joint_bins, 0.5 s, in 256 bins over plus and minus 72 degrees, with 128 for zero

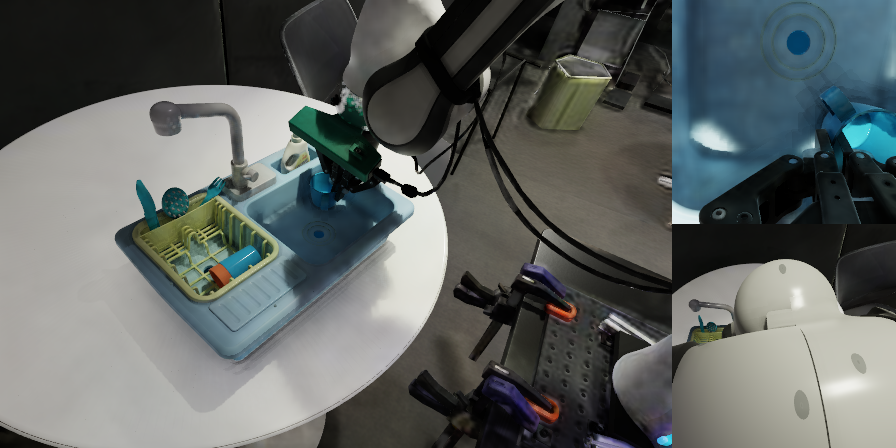R joints -8 20 1 -134 0 163 90, 550 -71 79, 16 -2 -99, 98 -12 16, 4. Camera 319 436 547, 29 -65 -70, -86 -49 10

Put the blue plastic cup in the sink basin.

128 128 128 128 128 128 128 1
